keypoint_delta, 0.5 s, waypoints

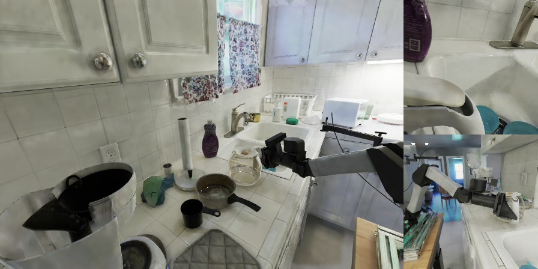R 282 432 743, -39 18 91, 89 -20 42, 37. Camera 495, -2 35 93, 100 6 0

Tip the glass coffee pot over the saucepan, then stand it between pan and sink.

R502486496503495502495496499
